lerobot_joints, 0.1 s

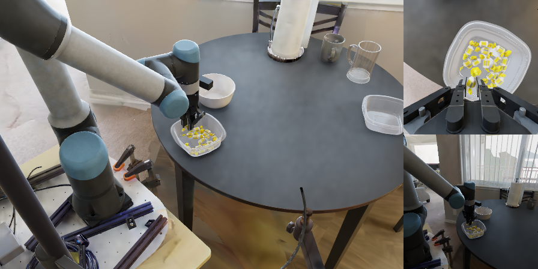R joints -201 -95 139 -134 -89 -30, 368 7 89, -1 1 -100, 17 -99 -2, 17. Camera -208 -646 916, 49 50 -71, 71 -70 0
{"j1.pos": -200.6, "j2.pos": -94.6, "j3.pos": 139.2, "j4.pos": -133.8, "j5.pos": -89.5, "j6.pos": -30.5, "grip.pos": 20}

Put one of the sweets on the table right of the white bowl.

{"j1.pos": -200.2, "j2.pos": -96.2, "j3.pos": 138.3, "j4.pos": -132.2, "j5.pos": -90.0, "j6.pos": -30.0, "grip.pos": 0}
